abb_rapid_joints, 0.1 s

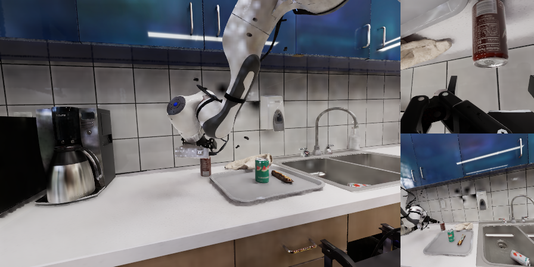R joints 34 30 -6 -106 -80 137 120, 689 237 141, 70 -42 -58, 51 86 -1, 85. Camera -58 426 282, 97 -23 -7, -23 -97 -4
MoveAbsJ [34.0,30.4,-5.6,-105.9,-79.6,136.5,120.0], vmax, fine, tool0;
g_MoveTo 85.2;

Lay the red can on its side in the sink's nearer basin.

MoveAbsJ [34.2,32.1,-5.6,-105.0,-80.7,136.9,121.4], vmax, fine, tool0;
g_MoveTo 84.8;
